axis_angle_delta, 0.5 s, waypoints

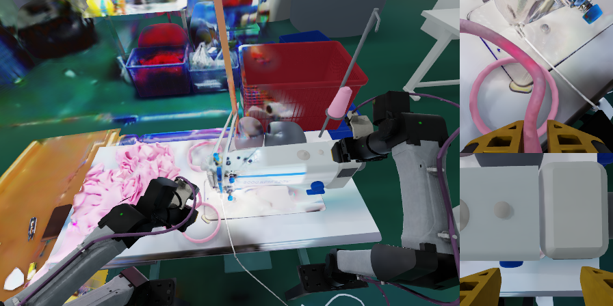R 272 -357 399, 46 0 -89, 0 -100 0, 55. L 195 129 260, 38 -46 -80, -59 -79 18, 12. Camera -91 11 907, 62 -3 -78, -8 -100 -3

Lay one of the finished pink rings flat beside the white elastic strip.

right position: 0.0 0.0 0.0; rotation: 0.32 0.90 -0.28 0.1; gripper: 5.5
left position: -8.9 -7.6 -2.1; rotation: -0.21 -0.34 -0.92 4.7; gripper: 0.0
